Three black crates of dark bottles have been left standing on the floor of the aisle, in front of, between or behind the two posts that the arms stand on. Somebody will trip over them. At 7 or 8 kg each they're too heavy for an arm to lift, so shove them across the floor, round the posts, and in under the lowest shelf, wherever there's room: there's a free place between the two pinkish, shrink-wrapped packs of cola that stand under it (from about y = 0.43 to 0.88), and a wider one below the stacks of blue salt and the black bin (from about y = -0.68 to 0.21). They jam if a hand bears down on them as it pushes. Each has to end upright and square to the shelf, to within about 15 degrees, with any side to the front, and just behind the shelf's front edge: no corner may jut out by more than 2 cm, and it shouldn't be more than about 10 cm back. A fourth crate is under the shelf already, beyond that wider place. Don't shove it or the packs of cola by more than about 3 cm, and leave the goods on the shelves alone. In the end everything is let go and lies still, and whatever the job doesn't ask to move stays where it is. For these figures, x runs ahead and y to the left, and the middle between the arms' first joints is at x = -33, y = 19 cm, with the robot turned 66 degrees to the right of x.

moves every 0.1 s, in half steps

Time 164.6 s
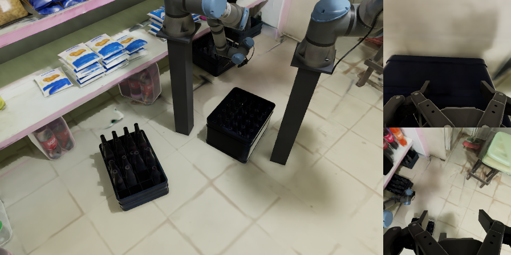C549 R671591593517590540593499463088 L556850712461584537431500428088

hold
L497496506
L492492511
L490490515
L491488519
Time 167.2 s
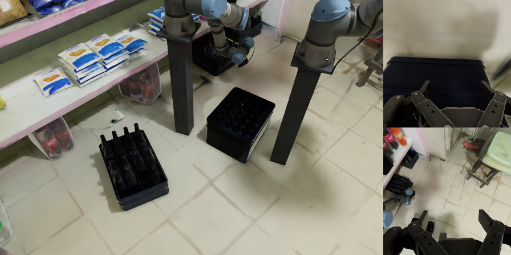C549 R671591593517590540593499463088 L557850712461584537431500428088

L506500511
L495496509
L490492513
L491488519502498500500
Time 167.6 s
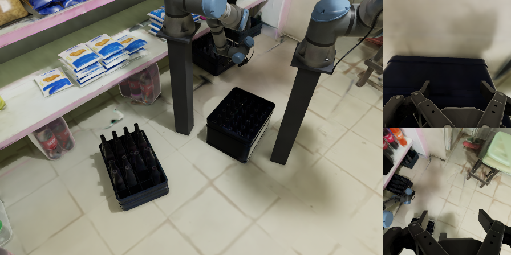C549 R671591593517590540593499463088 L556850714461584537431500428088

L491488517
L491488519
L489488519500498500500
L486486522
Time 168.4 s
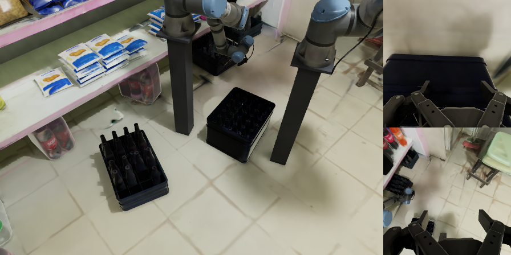C549 R671591593517590540593499463088 L556850713460584536431499427088

L504504490
hold
L497496506
L493494509502502500500
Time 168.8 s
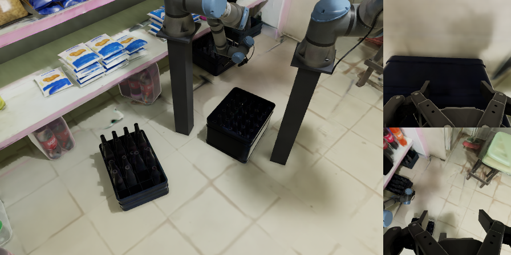C549 R671591593517590540593499463088 L556850713460584536431499427088

L490490515
L491488519
L489488517500498500500
L489488521
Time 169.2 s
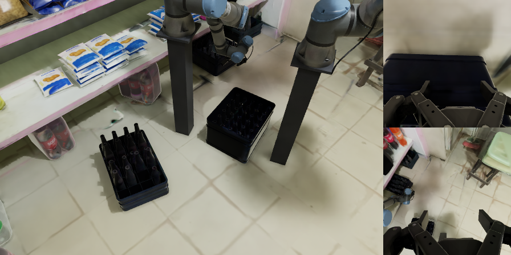C549 R671591593517590540593499463088 L555849714461585537430499428088

L484484524
L481482529504496501500
L500500500500500500500
L500500500
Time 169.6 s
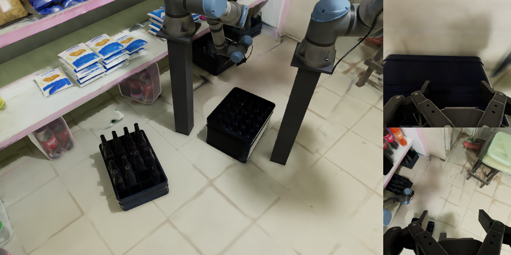C549 R671591593517590540593499463088 L554849713461585536431498428088

L512504490
L509502497
L505504495
hold
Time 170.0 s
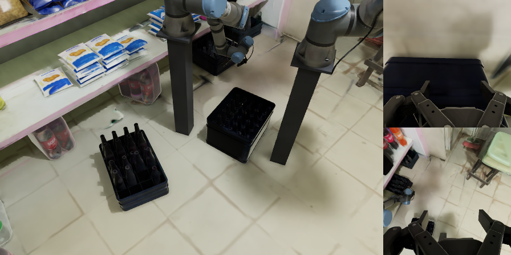C549 R671591593517590540593499463088 L555850713461585536430498428088

L495498503502498498500
L493494509506498499500
L490492515506498499500
L489488519
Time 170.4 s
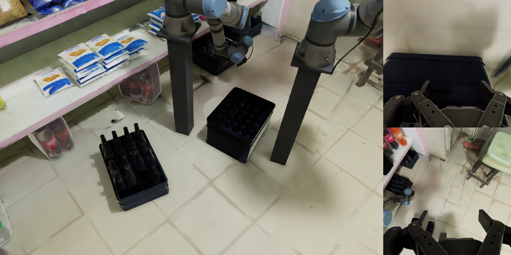C549 R671591593517590540593499463088 L554849714461584538431501427088

L488492514500498500500
L490490515
L487486520
L482484526
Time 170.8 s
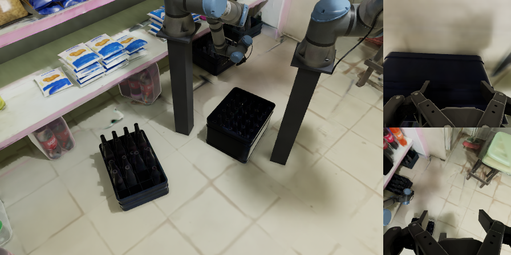C549 R671591593517590540593499463088 L553849713461584537431500427088

L500500500500500500500
L500500500
hold
L502506488
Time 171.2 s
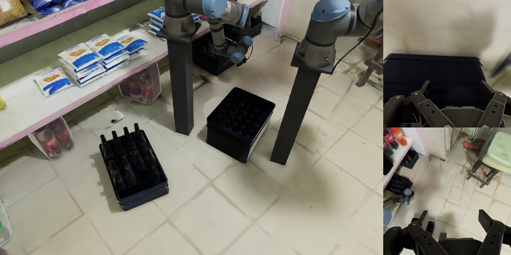C549 R671591593517590540593499463088 L554849712461584537431500427088

hold
L507506505
L516510513500502500500
L520512515
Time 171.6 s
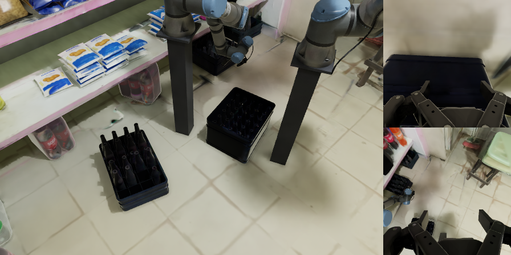C549 R671591593517590540593499463088 L555850714461584537431500428088

L508504511
L496496510
L490492513
L491488519
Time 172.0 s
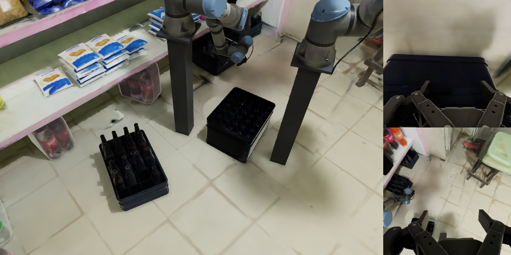C549 R671591593517590540593499463088 L555850715461584537431500428088

L491488519502498500500
L489486521
L486484524
L500500500500500500500
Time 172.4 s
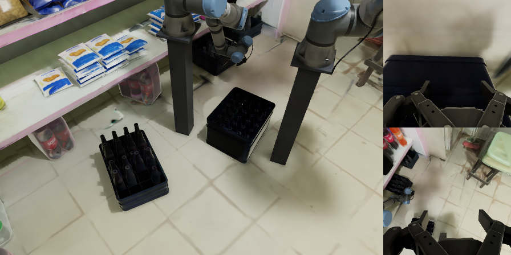C549 R671591593517590540593499463088 L554850715461585536431499428088

L500500500
L508506487
L509504493
L505504495
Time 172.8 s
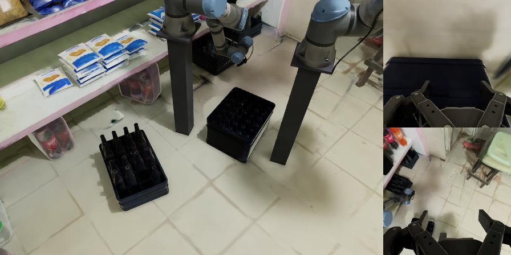C549 R671591593517590540593499463088 L555851714461584537431499428088

L497498504502500500500
L493494509504498499500
L490492515
L488492514
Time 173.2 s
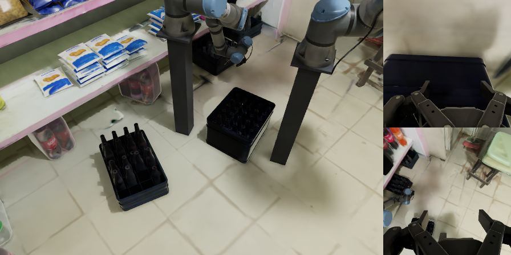C549 R671591593517590540593499463088 L554850715461584538431500428088

L491488519
L491484521
L486482524502496500500
L483480530504494501500
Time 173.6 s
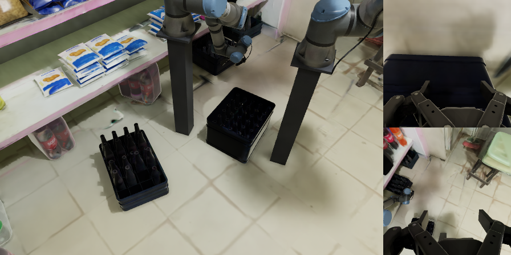C549 R671591593517590540593499463088 L553850715461585537431500428088

L483480530504494501500
L500500500500500500500
L500500500
L514506488
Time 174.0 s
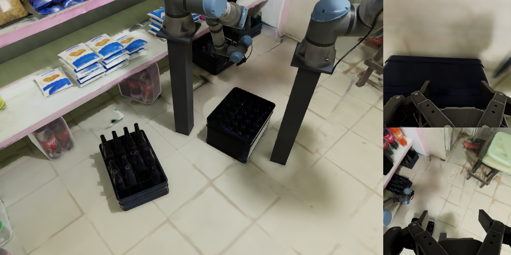C549 R671591593517590540593499463088 L554850715461585536431500427088

L507504495
L505504495
L495498503502500500500
L493494509506500501500
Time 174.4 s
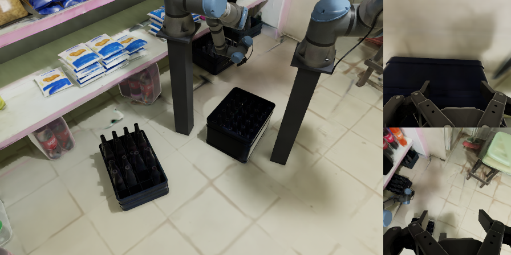C549 R671591593517590540593499463088 L554850714461584537431500427088

L490490515
L490490515
L488492514
L491488517500498498500
